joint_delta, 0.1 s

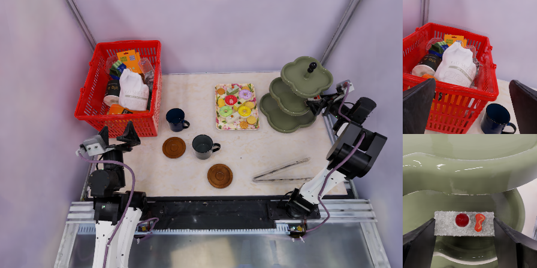R joints -37 101 53 37 -64 -9, 432 -440 172, 88 46 -10, 46 -89 -2, 63. L joints -5 5 27 -3 -14 -10, 206 323 345, 94 15 31, 7 -97 25, 86. Camera -170 27 954, 49 3 -87, 0 -100 -4

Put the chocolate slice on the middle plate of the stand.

R500500500500500500519
